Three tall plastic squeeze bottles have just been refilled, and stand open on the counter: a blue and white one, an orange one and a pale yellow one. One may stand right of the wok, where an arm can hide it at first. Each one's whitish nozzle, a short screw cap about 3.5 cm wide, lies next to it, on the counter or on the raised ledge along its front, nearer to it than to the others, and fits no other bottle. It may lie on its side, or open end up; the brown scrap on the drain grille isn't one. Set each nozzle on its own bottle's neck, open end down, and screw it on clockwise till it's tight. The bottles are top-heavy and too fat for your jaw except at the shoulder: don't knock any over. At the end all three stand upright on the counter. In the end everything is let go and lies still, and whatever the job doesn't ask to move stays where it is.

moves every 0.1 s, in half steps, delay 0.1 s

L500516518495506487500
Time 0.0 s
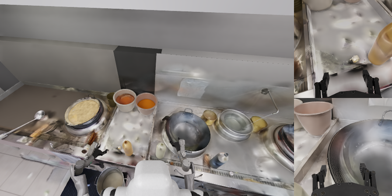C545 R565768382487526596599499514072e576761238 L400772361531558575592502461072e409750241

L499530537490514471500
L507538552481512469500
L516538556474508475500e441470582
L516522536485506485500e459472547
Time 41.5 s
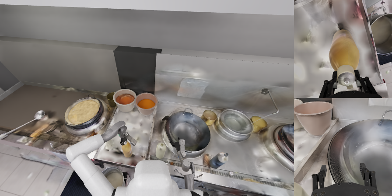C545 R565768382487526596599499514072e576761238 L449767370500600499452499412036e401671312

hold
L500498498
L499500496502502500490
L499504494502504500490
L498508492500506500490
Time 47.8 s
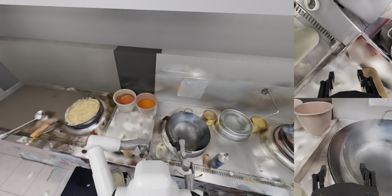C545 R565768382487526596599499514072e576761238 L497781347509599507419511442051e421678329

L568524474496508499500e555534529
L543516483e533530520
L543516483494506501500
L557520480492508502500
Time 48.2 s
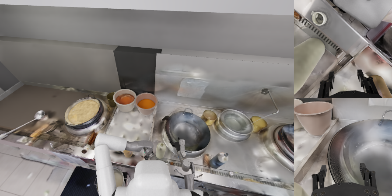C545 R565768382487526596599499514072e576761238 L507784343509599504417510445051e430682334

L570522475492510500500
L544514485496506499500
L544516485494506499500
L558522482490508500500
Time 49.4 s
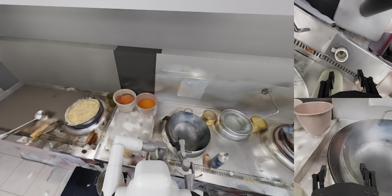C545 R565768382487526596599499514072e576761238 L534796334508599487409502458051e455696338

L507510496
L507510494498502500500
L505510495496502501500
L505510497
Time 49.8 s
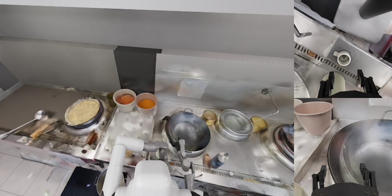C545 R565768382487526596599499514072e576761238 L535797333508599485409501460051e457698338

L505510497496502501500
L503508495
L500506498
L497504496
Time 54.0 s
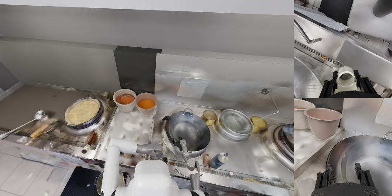C545 R567761382475518595594481528053e588757238 L538794332528596490407523470035e443705337

R511484496518484480500 L508450517510514469490
R518484496522484477500 L503442524512514467490
R515486495522484477500 L504444520512514467490
R511486494524484477500 L506444519512514467490
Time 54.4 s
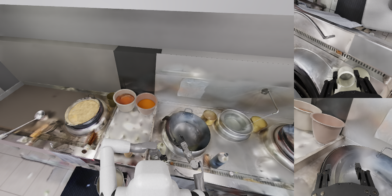C545 R569757381466508594586463534053e594755238 L539783336547588493413545481035e431703335

R507486493526486478500 L506444517512516467490
R505486493527488480500 L506442517514516467490e443514473
R503486493527488482500 L505442515514514467490e447520472
R500484492529488482500 L508446509514512467490
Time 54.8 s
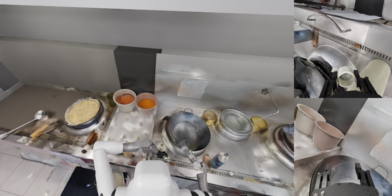C545 R569753379457496590575444533053e598753239 L541771340566575494425566497035e419703330

R500486490529488482500 L507452507515510466490
R498486488527486484500 L509456504516510468490
R496486489525484485500 L509462502516510468490
R496486489525482483500 L511464502516510468490
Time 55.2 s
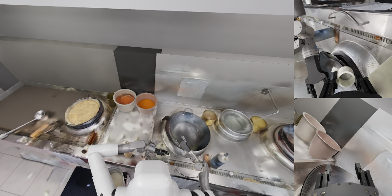C545 R568750376446483583564428527053e600753243 L543761342582557496444582512035e411706325

R497486486525480481500 L509468502516510468490
R499486486520478479500 L509468502516510468490e486536480
R499488486518478480500 L509472504516510468490e490540482
R499488486518478478500 L511472504514510467490
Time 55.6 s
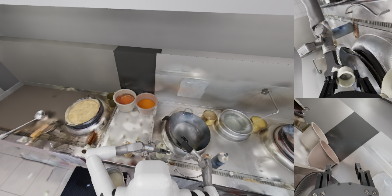C545 R567747372430479568547415522053e606751250 L546752342594533495470591529035e408712322

R499488484516476478500 L511472504514510467490
R501486484516474476500 L511472504514510467490
R503488483514474477500 L513472501512510467490
R503486483514476477500e578420539 L515468503512510467490
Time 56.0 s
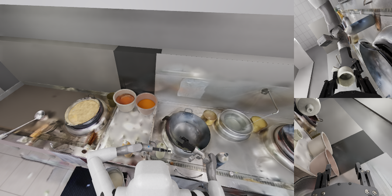C545 R566745368417484553531407520053e613745256 L548746343599512490493592539035e409718321

R502486481514476477500e607366545 L517466503514512467490
R500492471510472471500e601340555 L521458504514512467490
R503494467510470469500e573348558 L526452505514510467490
R507488466510472469500e545372550 L517470503509506482490e527522505
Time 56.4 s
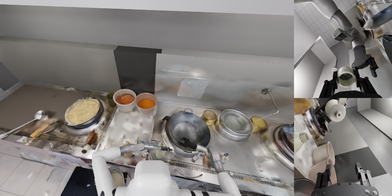C545 R566741363406495534510401513053e629722266 L552735343597486480523584549035e415723323

R508482470511474473500 L507494503e508514498
R503476465515474474500
R505468464517476476500
R500464459518478478500
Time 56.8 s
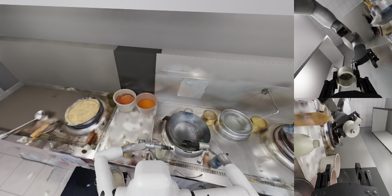C545 R567738355402511516490401504053e634704271 L553734343597484479524583550035e418725323

R498466460517482482500
R495470468514488487500
R487484476510490490500
R482492481509492492500
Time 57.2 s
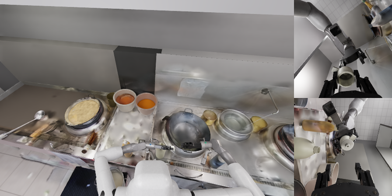C545 R566734348402520508480402494053e635697269 L553734343597484479524583550035e418725323

R483494485509494494500
R486494491507496496500
R488496492505496497500
R490496492505496497500
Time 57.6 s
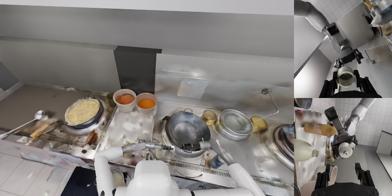C545 R563733345403523505476404488053e635696268 L553734343597484479524583550035e418725323

R491496494505498497500
R491498494504498497500
R493496493504498497500
R495496495
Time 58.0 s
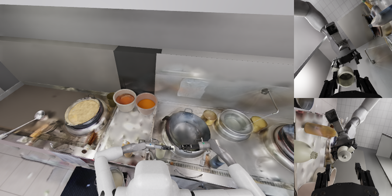C545 R561733344403525504475404485053e635695267 L553734343597484479524583550035e418725323

R498496498544488497500
R498498500587476496500
R497498496598472498500
R499500496596472499500
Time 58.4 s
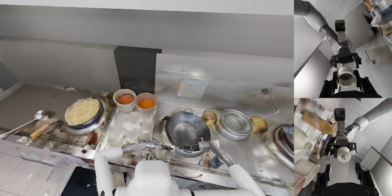C545 R561732344404526504476421444053e636695266 L553734343597484479524583550035e418725323

R499500496595474497500
R500500498595474497500
R500500498595474497500
R500500498597474496500
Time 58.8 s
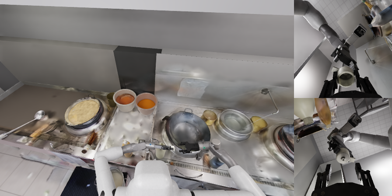C545 R561732344403526503492481402053e636694265 L553734343597484479524583550035e418725323

R502500498597474496500
R500500500596474499500
R500500500553486499500
R500500500510496500500
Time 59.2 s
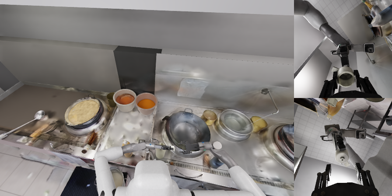C545 R561732344403526503510548413053e636695265 L553734343597484479524583550035e418725323

hold
hold
hold
hold
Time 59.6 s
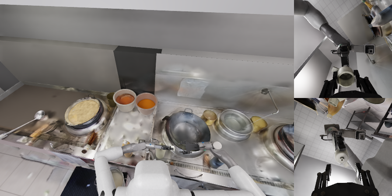C545 R561732344403526503510548413053e636695265 L553734343597484479524583550035e418725323

R482504504
R468508505
R465510501
R473508499
R478506501
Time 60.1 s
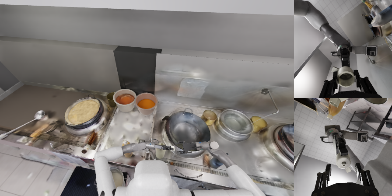C545 R556733345403526503510548413053e635696267 L553734343597484479524583550035e418725323

R488504500
R489504498
R487506499
R484506499
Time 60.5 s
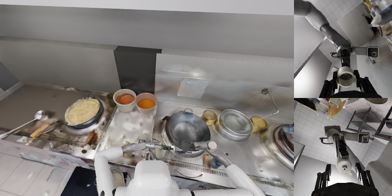C545 R553734346403526503510548413053e635697268 L553734343597484479524583550035e418725323

R484506499
R485506497
R491504498500500500460
R498502498500500500460
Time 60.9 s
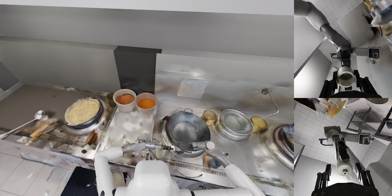C545 R550735346403526503510548413040e635697268 L553734343597484479524583550035e418725323

R500502498500500500461
R500500500500500500467
R500500500500500500467
R500500500500500500467
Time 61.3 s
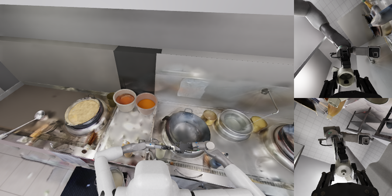C545 R550735345403526503510548413035e635697268 L553734343597484480524583550035e418725323

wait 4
L500500498500500500518
L500500498500500500518
L500500498500500500515
L499502504
L499502504
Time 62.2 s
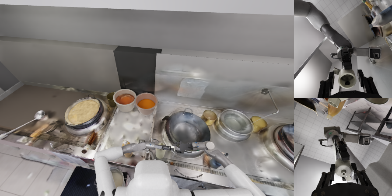C545 R550735345403526503510548413035e635697269 L553734343596484479525583550051e418725323

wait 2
R487502515502496491490 L470510504
R474502530507492482490 L442520506
R470494531509490484490 L442522506
R464506534505490485490 L467532488501504504500
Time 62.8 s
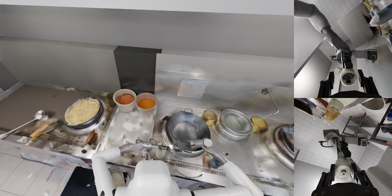C545 R547736349406534500517549414035e634700274 L546737344597484480524583550051e414725321

R453520540502488481490 L484544471503506504500
R449520539501488484490 L489550468501506504500
R464516532504488481490 L490556469501504504500
R481518524508486478490 L489560468501504504500
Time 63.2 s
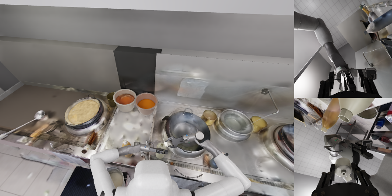C545 R538741357413548493532546418035e630704288 L542747338596488476524583551051e412726319

R486512519507488482490e485480544 L490556471499504504500
R491510514506490480490e487470537 L490554471501504504500e501526484
R497510513509490476490 L489556468501504504500e503528483
R494506511508490480490 L492548473498504500500
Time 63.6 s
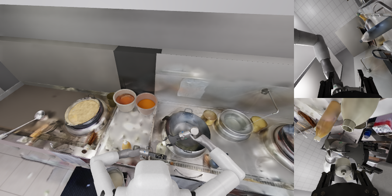C545 R536744359420559489544545422035e627702295 L540758332596491473522583551051e412729317

R494510509510488478490 L495526487
R494514511512486471490e478462539 L501508494
R494512511512484469490e474444544
R499510515512484467490
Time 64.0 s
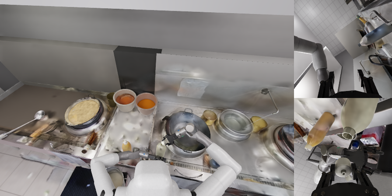C545 R535747361434574487559540430035e623697302 L539762330595491472523584550051e412732315

R499510515514484467490
R501510514514484467490e458396533
R504510511514484467490
R505510513515484466490
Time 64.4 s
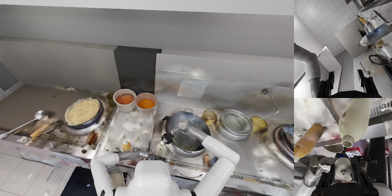C545 R534749364454588487574531441035e615680310 L539762330595491472523583550051e412732315

R502512510514484467490e433404522
R504512509513484465490
R506510509514486469490
R503508505511486473490
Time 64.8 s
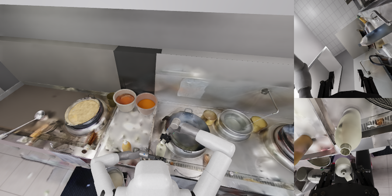C545 R534752366476597492586517452035e603664315 L539762330595491471523583550051e412732315

R505506505508490478490
R503508505508490480490e441454502
R505510505510490478490e435454501
R504508501509490476490
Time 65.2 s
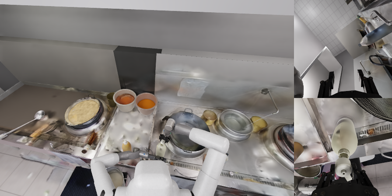C545 R534754367492600497591506459035e591654316 L539762330595491471523583550051e412732315

R502504502505494487490
hold
R504500501
hold
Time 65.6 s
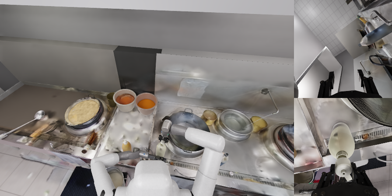C545 R534755367500600500593500462035e585650316 L539762330595491471523583550051e412732315

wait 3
R497504496
R493506493
R495510495
R497512496
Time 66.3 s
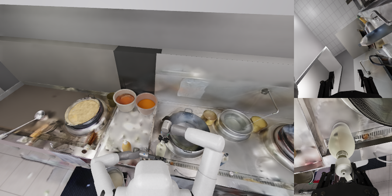C545 R533756366500600501593501463035e584650316 L539762330595491471523583550051e412732315

R500516498
R500518498
R502514500
R502512500
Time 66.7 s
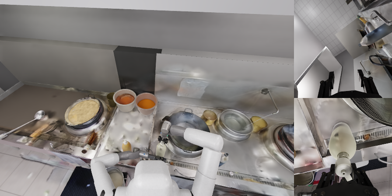C545 R533758366500600500593500463035e583650317 L539762330595491471523583550051e412732315

R500514500
R500516498
R500514498
R502514500
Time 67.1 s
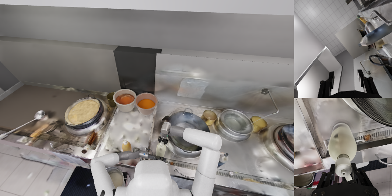C545 R533761366500600500593500463035e581650317 L539762330595491471523583550051e412732315

R500516500
R500512500
R500508500
R500506502
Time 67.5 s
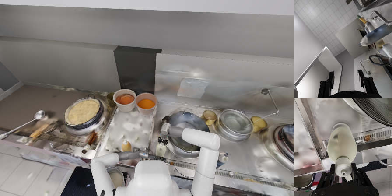C545 R533763366500600500593500463035e580650318 L539762330595491471523583550051e412732315

R500508502
R500508500
R500508500
R500500500
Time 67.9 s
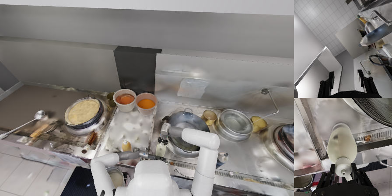C545 R533764366500600500593500463035e579650318 L539762330595491471523583550051e412732315

hold
hold
hold
R502500498500514500490
R502502498500528500490
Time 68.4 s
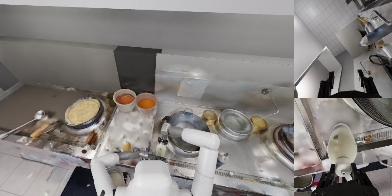C545 R533764366500600500592500461035e579650318 L539762330595491471523583550051e412732315

R502504500500532500490
R502506500500532500490
R502506498500542498490e518518509
R504504497500552498490e524522509
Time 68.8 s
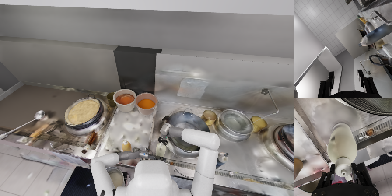C545 R534764366500600501580501439035e579650318 L539762330595491471523583550051e412732315

R499506494498556502490
R500506498498554502490
R500506500500554500490
R500506500500556500490e529534512
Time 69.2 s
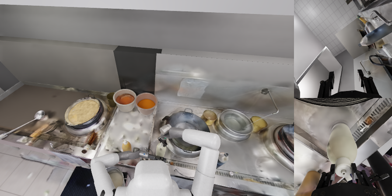C545 R534765365500600500549500413035e583654319 L539762330595491471523583550051e412732315

R500508500500554500490e538544515
R497510496498554502490
R500510498500556500490
R502508500500556500490
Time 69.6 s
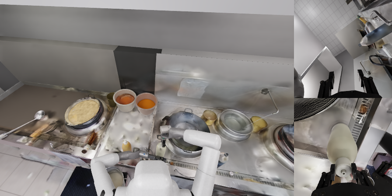C545 R534765365500600500509500400035e587660321 L539762330595491471523583550051e412732315

R502506500500554500490e522534508
R502502500500554500490
R502502498500556500490
R502504500500556500490
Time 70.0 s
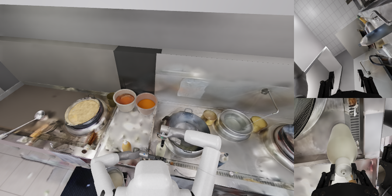C545 R534765365500600501467501405035e591665323 L539762330595491471523583550051e412732315

R502508498498554500490e494494501
R502508498500554500490e473460495
R504506499500558498490
R508500500500558498490
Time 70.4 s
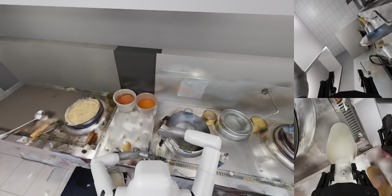C545 R533765365499600500428499430035e589663322 L539762330595491471523583550051e412732315

R510498500501556496490
R511498502501556496490
R511498502501554496490e497492496
R506502501500554498490e515512503
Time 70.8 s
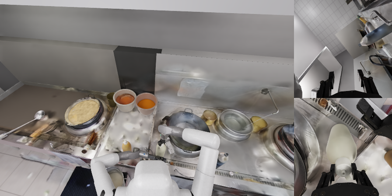C545 R534765364500600500408500461035e583656321 L539762330595491471523583550051e412732315

R498506498498554502490
R498508498500554500490
R502508500500556498490e520524506
R506506499500556498490e532534508
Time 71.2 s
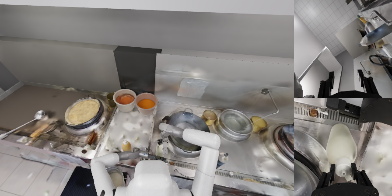C545 R533765364499600501400499502035e585657321 L539762330595491471523583550051e412732315

R503508493498556500490
R500508490498554500490
R500508490496528501490e511514504
R500504490496506501490e509516504
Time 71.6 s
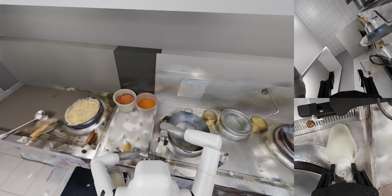C545 R534765365500600502408500539035e588660321 L539762330595491471523583550051e412732315

R496506493
R496506493
R500500500500500500490
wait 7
R501502496498512500490
R501506494498524500490
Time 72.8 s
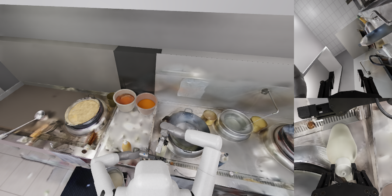C545 R534765365500600501409500542035e590662322 L539762330595491471523583550051e412732315

R501512494498528500490
R501514496500526500490
R503514495500526498490
R503512493497526496490e504516507
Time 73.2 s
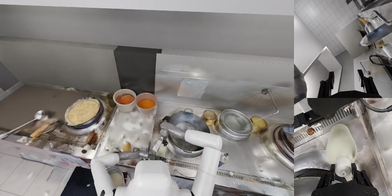C545 R534766365500600501419499559035e590662322 L539762330595491471523583550051e412732315

R502512491495524495490e498516509
R502510489495524497490
R504510489499524496490
R504508491500522498490
